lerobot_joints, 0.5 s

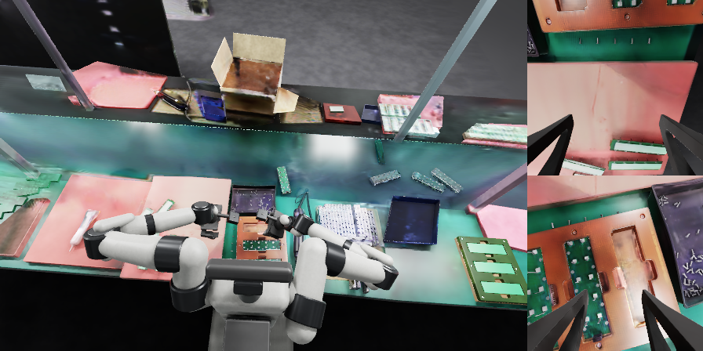R joints -15 64 -46 -143 11 47 -33, 320 -44 119, 11 54 -83, 98 -18 1, 55. L joints -53 72 -75 -142 -6 59 -58, 291 173 168, -5 -1 -100, -100 -1 5, 89. Camera -154 -23 1235, 56 0 -83, 4 -100 3
{"right_j1.pos": -14.9, "right_j2.pos": 64.4, "right_j3.pos": -45.7, "right_j4.pos": -143.2, "right_j5.pos": 11.0, "right_j6.pos": 47.3, "right_j7.pos": -33.3, "right_grip.pos": 61, "left_j1.pos": -53.1, "left_j2.pos": 72.1, "left_j3.pos": -74.8, "left_j4.pos": -141.6, "left_j5.pos": -5.5, "left_j6.pos": 58.6, "left_j7.pos": -58.1, "left_grip.pos": 99}

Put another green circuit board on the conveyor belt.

{"right_j1.pos": -20.9, "right_j2.pos": 62.1, "right_j3.pos": -61.1, "right_j4.pos": -135.9, "right_j5.pos": -1.5, "right_j6.pos": 37.0, "right_j7.pos": -38.5, "right_grip.pos": 62, "left_j1.pos": -53.1, "left_j2.pos": 72.1, "left_j3.pos": -74.8, "left_j4.pos": -141.6, "left_j5.pos": -5.5, "left_j6.pos": 58.6, "left_j7.pos": -58.1, "left_grip.pos": 99}
